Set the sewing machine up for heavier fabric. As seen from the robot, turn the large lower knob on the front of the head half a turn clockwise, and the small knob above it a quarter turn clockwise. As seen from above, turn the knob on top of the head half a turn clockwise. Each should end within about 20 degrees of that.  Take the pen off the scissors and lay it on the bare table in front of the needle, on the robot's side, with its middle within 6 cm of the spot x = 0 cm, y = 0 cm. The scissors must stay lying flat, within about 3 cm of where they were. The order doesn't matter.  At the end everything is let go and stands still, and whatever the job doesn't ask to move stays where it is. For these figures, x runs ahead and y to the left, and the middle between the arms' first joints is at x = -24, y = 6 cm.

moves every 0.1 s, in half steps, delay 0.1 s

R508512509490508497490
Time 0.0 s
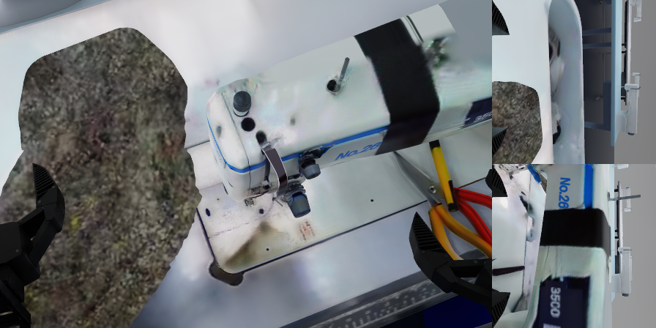C570 R550655306452525584587501550095e621607188 L426661313477529593597499524095e467651176

R515524519483516495490
R518524529479520493478e516526528
R520528531475522492481e521540540
R515526532476522490473
R517522533478522491481
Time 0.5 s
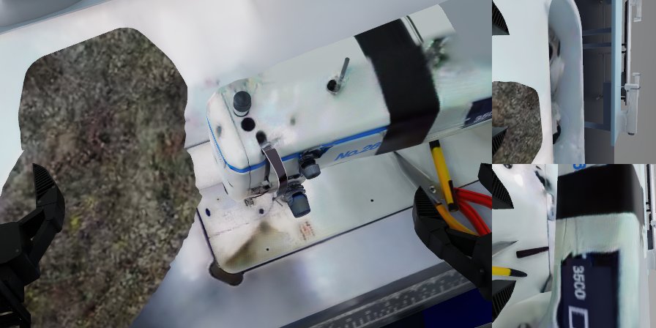C570 R556664311468545583594503534073e622613193 L426661313477529593597499524095e467651176

R509508524489512496488e501542536
R509504524492512498481e512536543
R512518521487514494485
R510514522489512494488
R509506519492510498495e497534537
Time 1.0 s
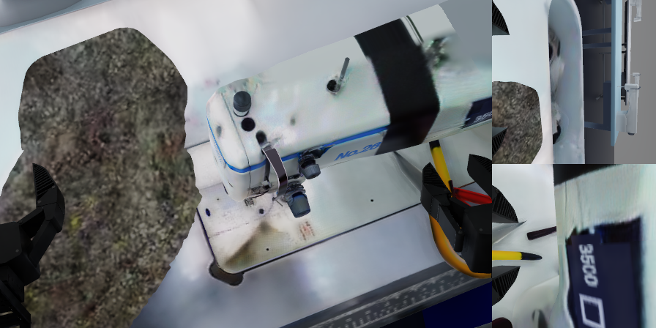C570 R559669316483559579598502520046e619626201 L426661313477529593597499524095e467651176

R508504515492508498488e508522540
R508508513493506496489
R508508513494506498491
R507508511494506498500e501518530
R509508511493508496500e508516536
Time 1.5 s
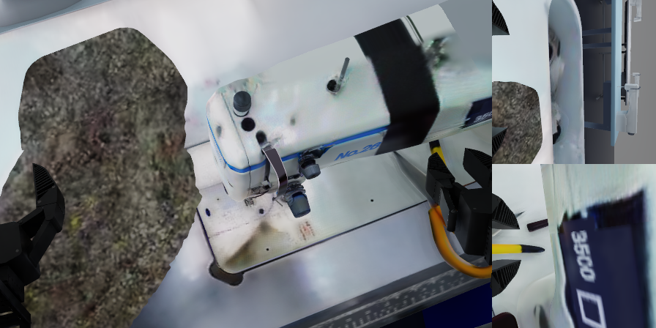C570 R561671319489565575599501513034e617633208 L426661313477529593597499524095e467651176

R505506510495504496500
R501502509
R501500503
hold
hold
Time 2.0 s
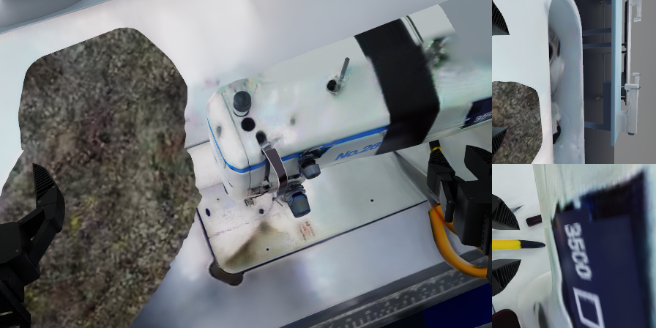C570 R562673320492567574599500511033e617636213 L426661313477529593597499524095e467651176

R500518515
R498538527
R497542524
R495538515499498502500e515498519
R498530508e519492514
R499526502
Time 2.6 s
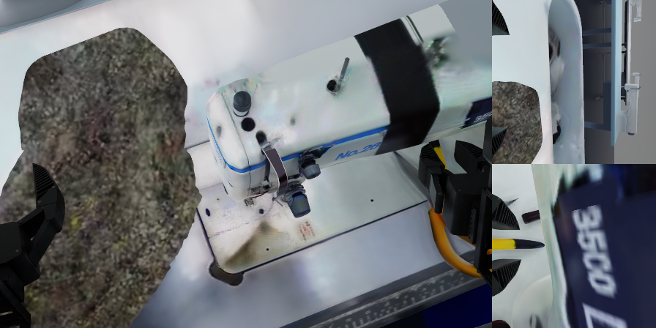C570 R562680325492567574599500511033e618637216 L426661313477529593597499524095e467651176

R499516497500500500474
R499506497500500500474
R498502499500500500481
R500502500500500500494
R500502500500500500494
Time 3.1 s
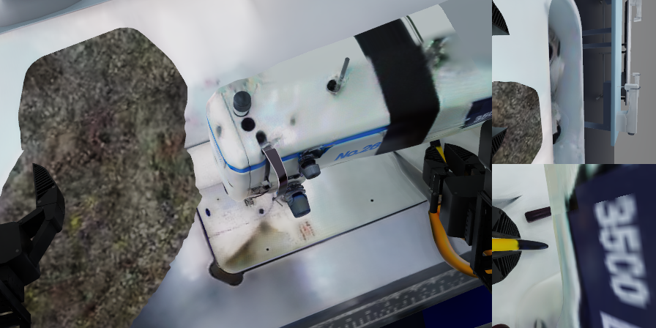C570 R561683325492567574599500511014e619636217 L426661313477529593597499524095e467651176

R500502500500500500494
R499488496
R502474494
R504462495
R506462495
R503476497
R502490501
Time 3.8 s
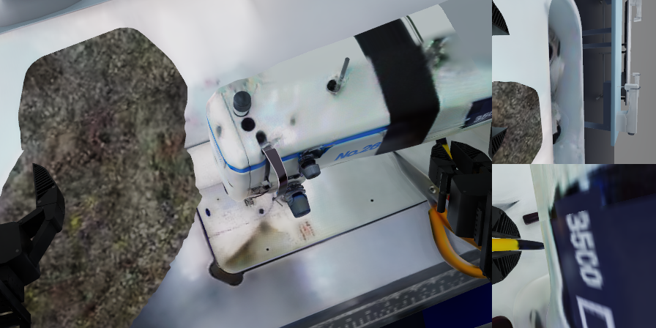C570 R562677324491567574599500511014e620635216 L426661313477529593597499524095e467651176

hold
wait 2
R490496486502488501490
R479496473502476501490
R467496450502460501490
R456492434503448503490
